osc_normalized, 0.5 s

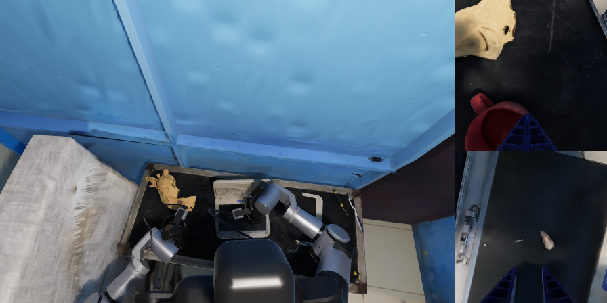R 358 -77 45, -4 35 -93, 98 20 3, 26. L 317 206 77, 42 -19 -89, -42 -91 0, 2. Camera 56 25 1299, 47 -3 -88, -6 -100 0

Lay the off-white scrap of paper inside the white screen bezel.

[0.052, 0.106, -0.029, -0.055, 0.012, 0.204, 0.50, -0.036, 0.132, 0.000, 0.013, 0.018, 0.016, 0.99]
